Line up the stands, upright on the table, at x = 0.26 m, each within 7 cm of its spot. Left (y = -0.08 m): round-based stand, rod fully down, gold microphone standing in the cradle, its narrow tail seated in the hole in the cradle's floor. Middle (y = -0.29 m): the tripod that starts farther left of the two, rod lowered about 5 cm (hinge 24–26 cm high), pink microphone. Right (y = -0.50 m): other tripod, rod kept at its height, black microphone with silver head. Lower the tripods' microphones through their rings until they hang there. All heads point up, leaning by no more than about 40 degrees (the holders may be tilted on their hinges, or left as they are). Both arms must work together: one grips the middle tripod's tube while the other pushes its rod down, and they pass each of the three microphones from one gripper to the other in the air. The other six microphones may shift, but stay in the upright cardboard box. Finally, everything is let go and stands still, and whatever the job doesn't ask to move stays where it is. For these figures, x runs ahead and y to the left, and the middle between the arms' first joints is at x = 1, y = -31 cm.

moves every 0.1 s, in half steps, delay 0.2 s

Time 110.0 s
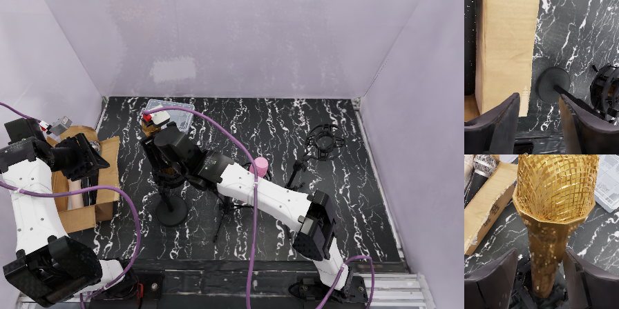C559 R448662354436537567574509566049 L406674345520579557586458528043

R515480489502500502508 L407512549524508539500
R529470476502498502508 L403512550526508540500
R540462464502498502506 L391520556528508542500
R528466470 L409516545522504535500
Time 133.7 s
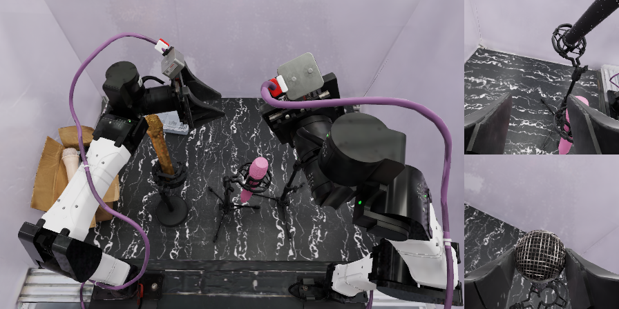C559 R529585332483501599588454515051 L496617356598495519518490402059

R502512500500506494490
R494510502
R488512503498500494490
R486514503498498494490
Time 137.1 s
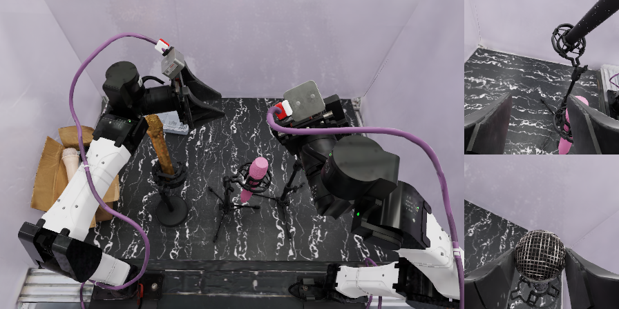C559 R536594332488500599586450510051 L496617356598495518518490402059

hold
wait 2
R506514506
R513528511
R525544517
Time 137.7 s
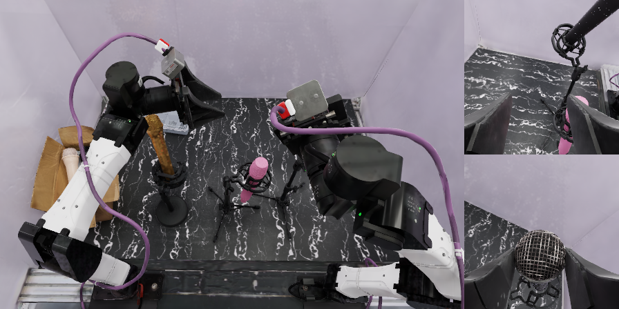C559 R536594332488500599586450510051 L496617356598495518518490402059

R531548520498498504490
R535554522500498508490
R535558524500498508490
R533568526500496506490
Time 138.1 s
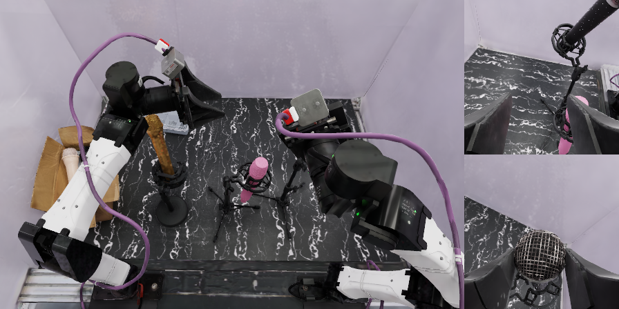C559 R541602335489502599586450510051 L496617356598495518518490402059

R531566526500496506490
R527566526502494506490
R525566523504494504490
R521560521504494504490
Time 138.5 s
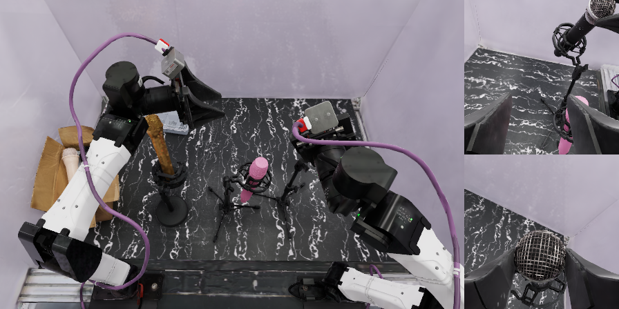C559 R547613339491504599587451510051 L496617356598495518518490402059

R519552519504494504490
R511536517506494504490
R507528516506492504490
R503520514506492504490
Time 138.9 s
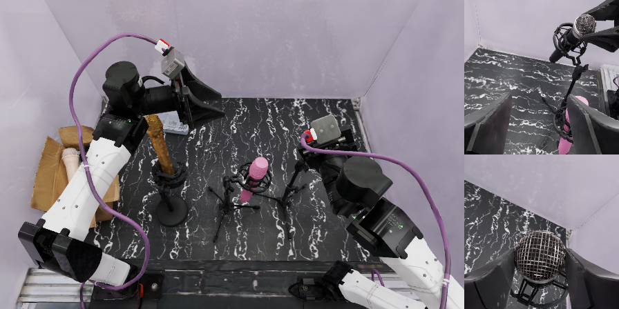C559 R554627342492506599587451510051 L496617356598495518518490402059

R501518514506494504490
R497508510506494504490
R492498506506494502490
R490494503504494502519
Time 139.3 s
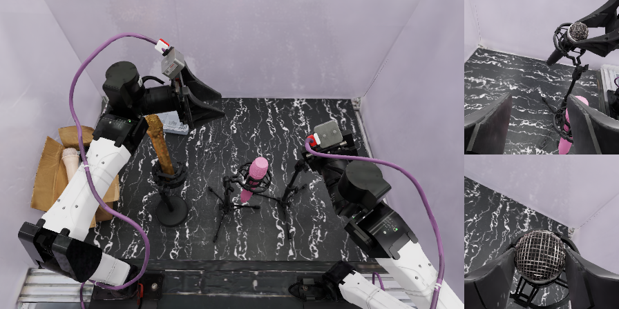C559 R557632344491505599587452511051 L496617356598495518518490402059

R490494503504496502519
R492494504504496500518
R494498504
R496504504
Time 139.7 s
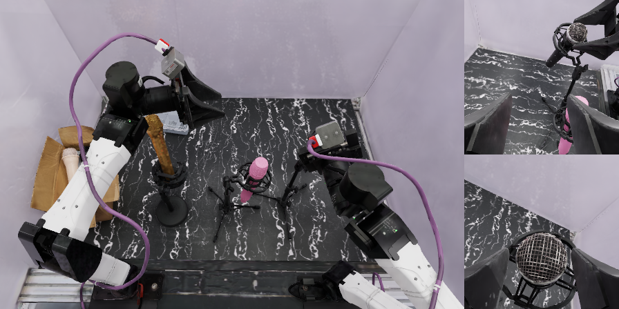C559 R557631344489503599588453511068 L496617356598495518518490402059

R498506502
R500504502
R487472479
R474442458
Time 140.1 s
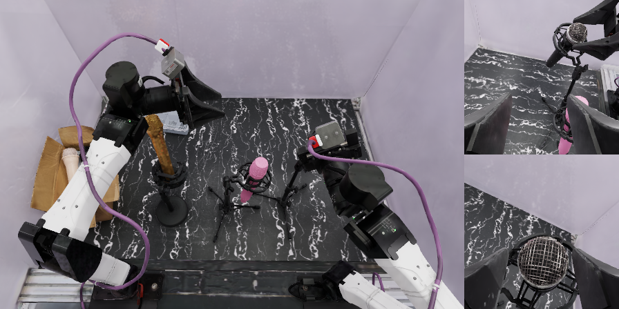C559 R556631345488502599588454512069 L496617356598495518518490402059

R471416418
R482404389500506500500
R511446416496514496500
R533486456492522492500
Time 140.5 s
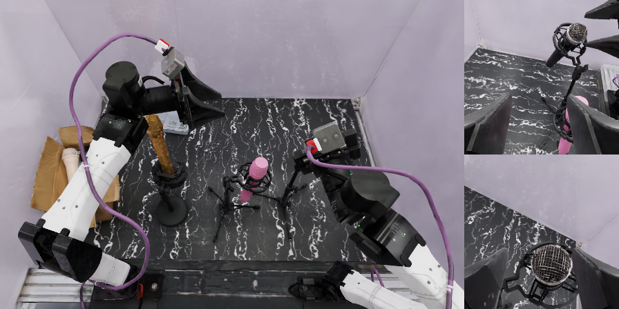C559 R549621337481499598588456517069 L496617356598495518518490402059

R548512495493528488500
R534512500493520490500
R520506499494512492500
R514504499496508494500
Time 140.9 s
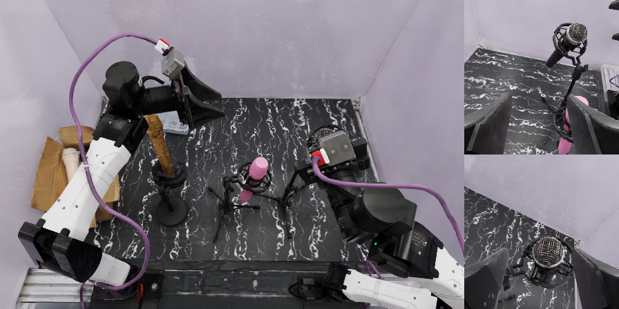C559 R549616329484499599589456514069 L496617356598495518518490402059

R510502499496504496500
R504500498
hold
hold
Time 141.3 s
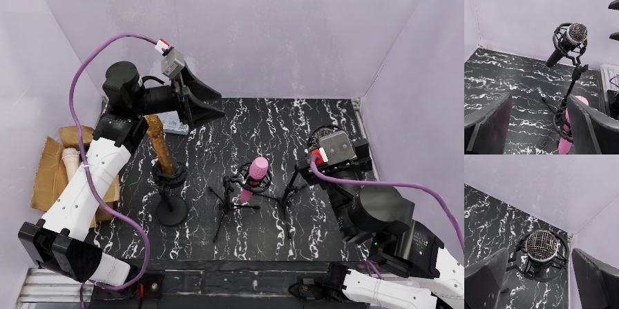C559 R551617329488501599588453511069 L496617356598495518518490402059

hold
hold
hold
hold
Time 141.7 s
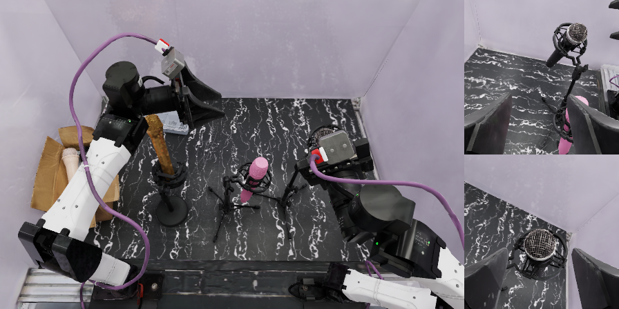C559 R552617329488502599587453511069 L496617356598495518518490402059

hold
hold
hold
hold
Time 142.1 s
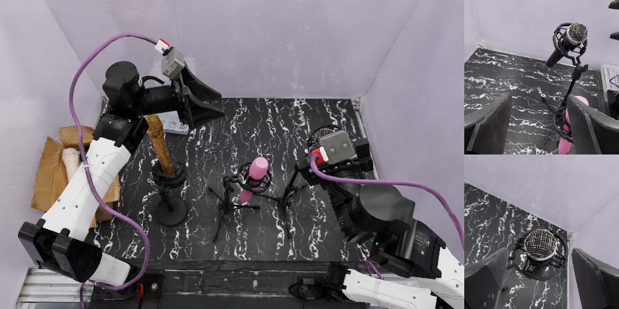C559 R551617329488502599588453511069 L496617356598495518518490402059

hold
hold
hold
hold
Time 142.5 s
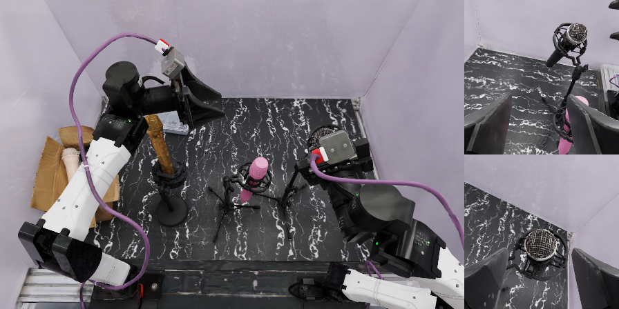C559 R551617329488502599588453511069 L496617356598495518518490402059

hold
hold
